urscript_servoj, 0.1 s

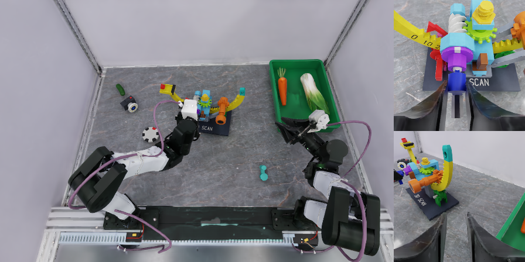R joints -14 65 11 70 -53 12, 295 -234 202, 75 64 15, 65 -76 0, 24. L joints -43 88 39 29 -34 -12, 350 81 128, 94 -15 -29, -15 -99 2, 21. Camera -149 24 948, 48 4 -88, 1 -100 -4
servoj([-0.2436, 1.1417, 0.1871, 1.2201, -0.9335, 0.2094]) # right
rq_move(178) # right
servoj([-0.7585, 1.5290, 0.6757, 0.5014, -0.5864, -0.2170]) # left
rq_move(188) # left

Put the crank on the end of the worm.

servoj([-0.7439, 1.5388, 0.6924, 0.5105, -0.5624, -0.1997]) # left
rq_move(231) # left
